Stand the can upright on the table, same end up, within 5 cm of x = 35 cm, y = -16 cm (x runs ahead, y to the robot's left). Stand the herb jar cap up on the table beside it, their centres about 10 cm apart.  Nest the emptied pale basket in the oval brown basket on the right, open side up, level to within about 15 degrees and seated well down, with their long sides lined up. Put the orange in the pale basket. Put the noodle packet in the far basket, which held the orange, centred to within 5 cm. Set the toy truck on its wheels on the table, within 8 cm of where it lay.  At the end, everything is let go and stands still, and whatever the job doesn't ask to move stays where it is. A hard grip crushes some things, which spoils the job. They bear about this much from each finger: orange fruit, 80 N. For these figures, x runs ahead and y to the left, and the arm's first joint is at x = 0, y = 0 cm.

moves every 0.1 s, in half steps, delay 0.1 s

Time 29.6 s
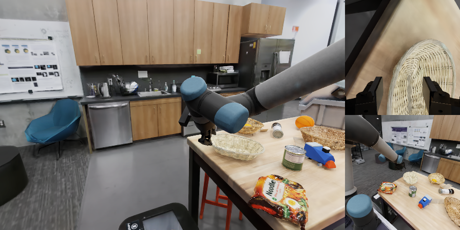C517 R539577412534578552543438566042

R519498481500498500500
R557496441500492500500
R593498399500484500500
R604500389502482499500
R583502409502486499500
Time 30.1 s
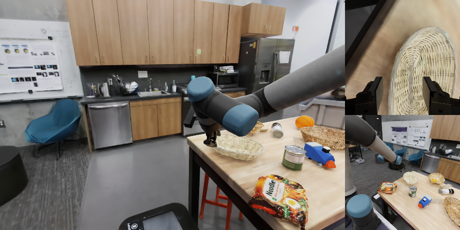C517 R544577407532578553541438567042

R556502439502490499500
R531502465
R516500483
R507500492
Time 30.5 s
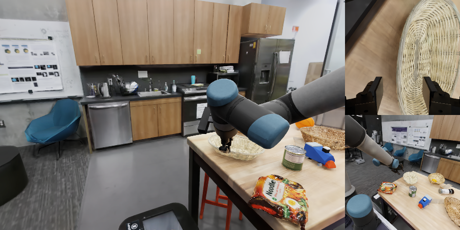C517 R552577398530578555537437569042

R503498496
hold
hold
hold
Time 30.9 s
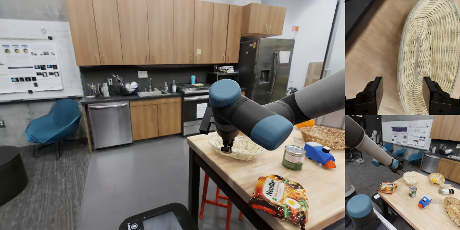C517 R553577397530578555537437569042

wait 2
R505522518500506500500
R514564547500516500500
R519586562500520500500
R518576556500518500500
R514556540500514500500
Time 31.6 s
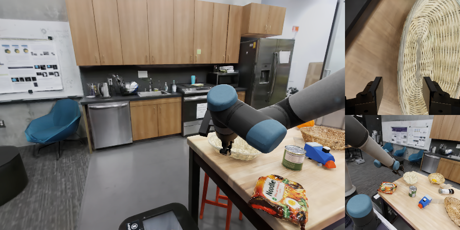C517 R554582401532578554540437567042

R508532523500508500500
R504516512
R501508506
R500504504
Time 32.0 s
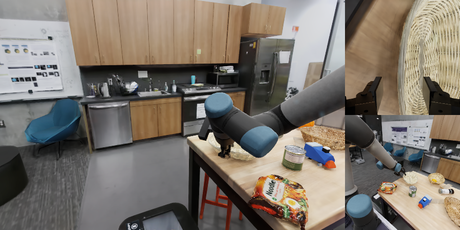C517 R556587405534578552543438565042

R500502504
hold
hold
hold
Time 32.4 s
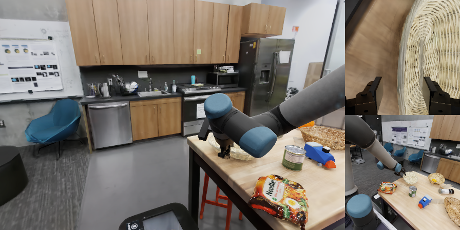C517 R556588405534578552543437565042

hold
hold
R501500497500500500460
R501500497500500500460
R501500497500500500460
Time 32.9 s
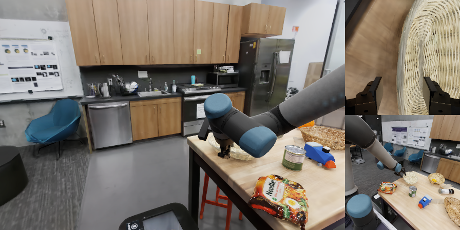C517 R556587405535578552543437565042

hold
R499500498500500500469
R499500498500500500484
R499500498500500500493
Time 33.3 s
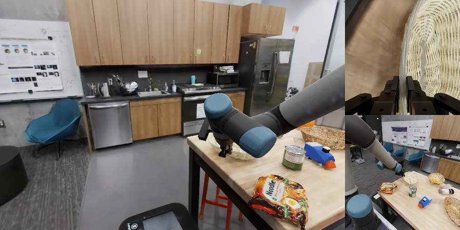C517 R556588405535578552543437565007

R499500498500500500493
R499500498500500500493
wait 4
R500470500
R501440502
R533410507
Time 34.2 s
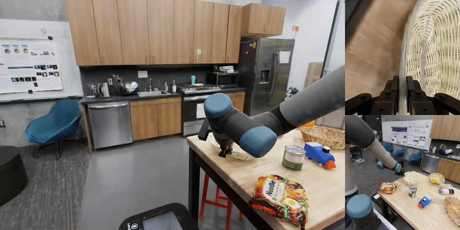C517 R556587405535578552543437565007

R566390513502502499493
R597380517504504498493
R619376521504506498493
R629374522505506497493
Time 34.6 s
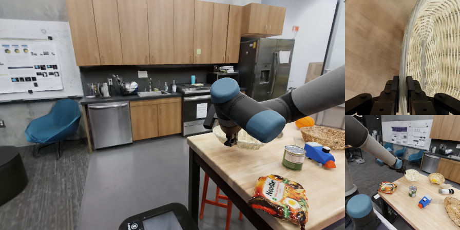C517 R562575406535578552543437564007

R603406516504504498493
R606406516504504498493
R575434510
R554454508
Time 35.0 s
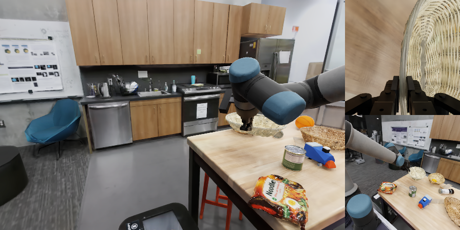C517 R575562408537576553544435562007

R532474506
R516486505
R509492504
R505496504
